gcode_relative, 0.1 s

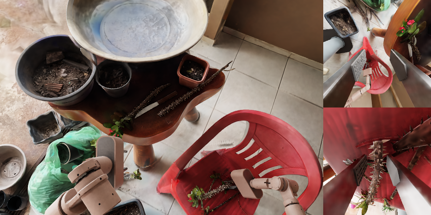R 467 -329 -403, 10 34 -94, -86 -44 -25, 38. L 538 186 129, 23 -15 -96, 97 -5 24, 49. Camera 384 103 934, 39 -7 -92, -8 -100 4

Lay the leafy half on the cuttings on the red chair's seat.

T1 G91 G1 X-0.8 Y-1.9 Z8.7 A0.0 B0.0 C0.0 S50.3
T2 G91 G1 X0.0 Y0.0 Z0.0 A0.0 B0.0 C0.0 S49.4
